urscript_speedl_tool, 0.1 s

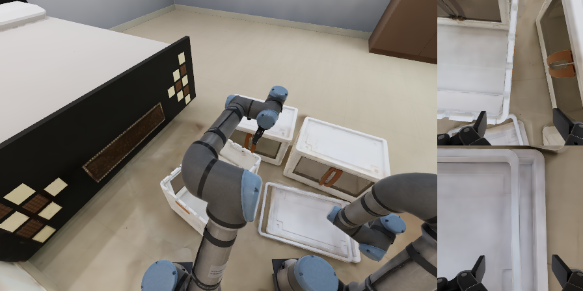R 717 1046 309, 10 97 21, 95 -3 -30, 88. L 213 745 691, -13 99 7, 52 1 85, 87. Camera 1138, 0 76 65, 100 0 0

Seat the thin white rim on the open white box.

speedl(in_tool([0.000, 0.000, 0.000, 0.00, 0.00, 0.00]), a=5) # right
rq_move(0) # right
speedl(in_tool([-0.299, 0.031, 0.112, 0.01, 0.17, -0.29]), a=5) # left
rq_move(1) # left
